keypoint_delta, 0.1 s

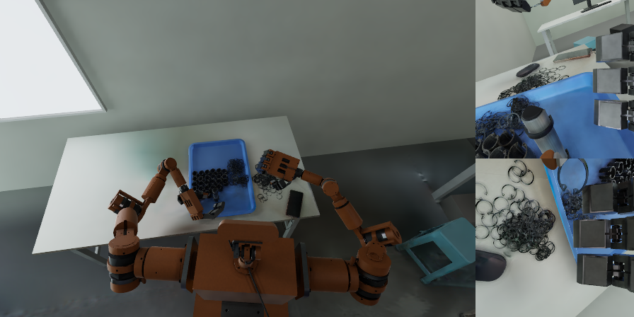R 172 1163 667, 10 99 12, 24 10 -97, 34, tips -132 -54 130, -138 -98 127, -109 -120 126, -87 -145 113. L -154 1292 607, 60 30 74, 80 -20 -57, 58, tips -134 56 131, -150 122 129, -127 150 128, -100 173 117. Camera 1399, 0 83 56, 100 0 0

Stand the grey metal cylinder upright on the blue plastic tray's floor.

R499503499503500496501499505t500500500i500500500m500500500 L502502504497501503504499498t500500500i500500500m500500500r500500500
